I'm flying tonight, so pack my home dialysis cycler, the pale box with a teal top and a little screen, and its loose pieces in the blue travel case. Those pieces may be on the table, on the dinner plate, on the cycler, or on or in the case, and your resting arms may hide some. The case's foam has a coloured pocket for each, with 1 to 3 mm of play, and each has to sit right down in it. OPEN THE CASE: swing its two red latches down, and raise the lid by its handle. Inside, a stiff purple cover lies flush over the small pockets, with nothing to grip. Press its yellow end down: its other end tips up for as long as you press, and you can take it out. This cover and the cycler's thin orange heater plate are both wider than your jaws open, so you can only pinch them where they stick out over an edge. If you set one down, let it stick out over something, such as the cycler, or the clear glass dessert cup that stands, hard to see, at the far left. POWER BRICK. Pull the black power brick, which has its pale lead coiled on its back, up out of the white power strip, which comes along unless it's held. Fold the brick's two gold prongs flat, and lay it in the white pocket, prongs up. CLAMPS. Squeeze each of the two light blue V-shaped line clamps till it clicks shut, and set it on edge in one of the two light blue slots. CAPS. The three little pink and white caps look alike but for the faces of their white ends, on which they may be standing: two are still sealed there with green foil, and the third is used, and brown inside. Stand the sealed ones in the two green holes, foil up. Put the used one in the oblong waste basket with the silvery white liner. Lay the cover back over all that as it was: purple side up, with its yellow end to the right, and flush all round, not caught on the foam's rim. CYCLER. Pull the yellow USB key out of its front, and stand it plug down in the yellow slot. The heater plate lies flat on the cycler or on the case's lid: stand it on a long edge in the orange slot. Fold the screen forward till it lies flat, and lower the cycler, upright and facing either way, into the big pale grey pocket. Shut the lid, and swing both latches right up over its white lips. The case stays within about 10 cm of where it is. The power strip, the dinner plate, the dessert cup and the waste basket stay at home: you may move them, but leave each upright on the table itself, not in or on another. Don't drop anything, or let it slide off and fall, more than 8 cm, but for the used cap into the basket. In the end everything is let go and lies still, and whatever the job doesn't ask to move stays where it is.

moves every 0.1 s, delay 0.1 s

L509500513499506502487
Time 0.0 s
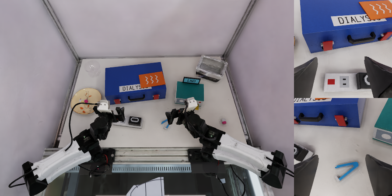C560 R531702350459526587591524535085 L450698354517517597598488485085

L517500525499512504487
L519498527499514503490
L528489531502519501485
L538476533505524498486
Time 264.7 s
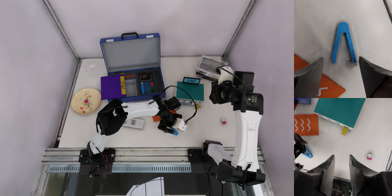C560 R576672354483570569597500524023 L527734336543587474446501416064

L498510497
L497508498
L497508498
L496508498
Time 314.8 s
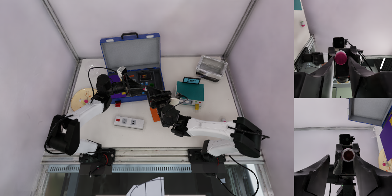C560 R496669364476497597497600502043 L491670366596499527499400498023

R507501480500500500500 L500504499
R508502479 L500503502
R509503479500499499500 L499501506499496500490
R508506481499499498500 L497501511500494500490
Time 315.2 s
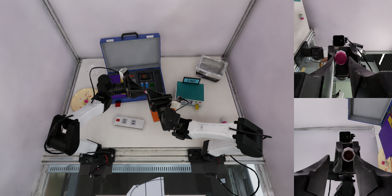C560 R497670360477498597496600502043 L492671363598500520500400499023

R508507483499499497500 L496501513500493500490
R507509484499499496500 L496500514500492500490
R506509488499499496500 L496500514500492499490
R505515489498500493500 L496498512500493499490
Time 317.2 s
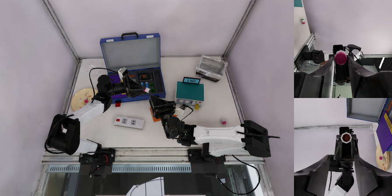C560 R501671352476499597497600501043 L492672365597500526500400499023

R500503500
hold
R501497501
R502496501
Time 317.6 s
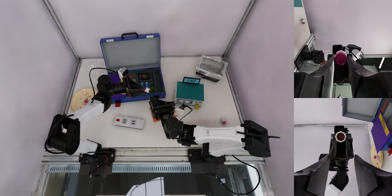C560 R500674351475501597502600499043 L492672365597500526500400499023

R502496501
R502496501
R502496501
R501496500
R501497500
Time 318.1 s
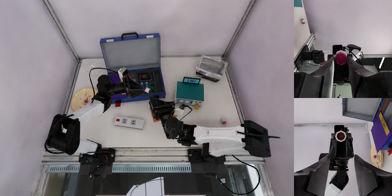C560 R500673351475501597501600500043 L492672365597500526500400499023

R500498500
R500498501
hold
R498498511501501501500
R497498519
R496498522501502501500
R492497520
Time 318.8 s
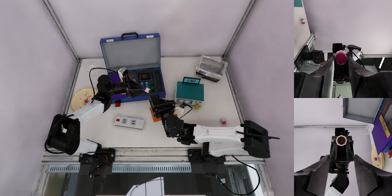C560 R501674355477501597502600500043 L492672365597500526500400499023

R489493515
R489489514501498503500
R491488513502499503500
R492488509502499503500
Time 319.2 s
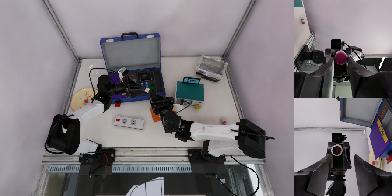C560 R500676359478502597503600499043 L492672365597500526500400500023

R492490508502499503500
R492489509501499503500
R493488511501499504500
R492489511501499504500
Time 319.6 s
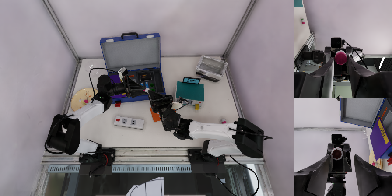C560 R499675362477501597503600500043 L492672365597500526500400500023

R493491508501499503500
R493492505501499503500
R494490503501499503500
R495490503501499503500
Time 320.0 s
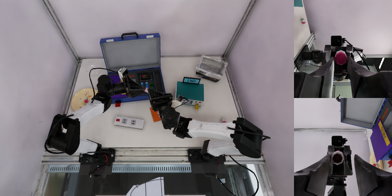C560 R499675364477501597504600499043 L492672365597500526500400500023

R495490503501500503500
R496490503501500503500
R496492502501500503500
R498495501
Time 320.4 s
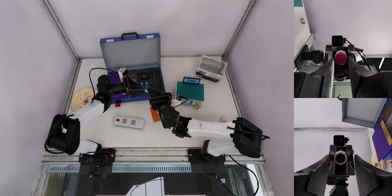C560 R498673364477501597502600500043 L492672365597500526500400500023

R499498501
hold
hold
hold
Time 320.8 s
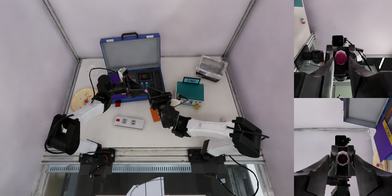C560 R498673364477500597501600500043 L492672365597500526500400500023

hold
hold
R500500500500500500460
R500500500500500500460
